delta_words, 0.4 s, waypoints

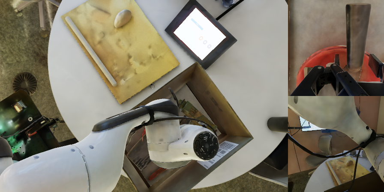R 172 790 -61, 0 100 0, 73 0 -68, 53. Camera 933, 5 99 12, 100 -5 0

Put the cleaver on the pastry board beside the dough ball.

R right 0 tipaway 0 close 40
